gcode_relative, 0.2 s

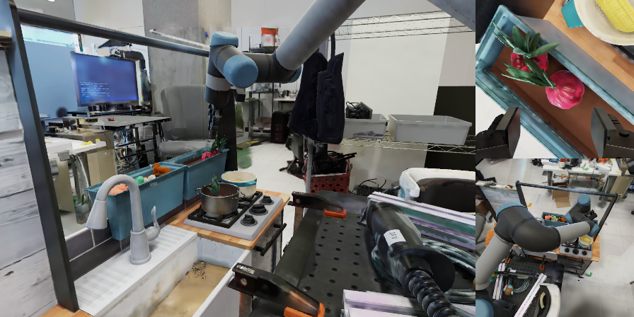R 773 -415 365, 32 -23 -92, -56 73 -38, 48. Camera 274 355 502, 45 -86 -25, -89 -46 0

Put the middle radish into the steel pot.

G91 G1 X1.3 Y-3.8 Z-1.5 A-1.4 B1.7 C5.1 S47.6
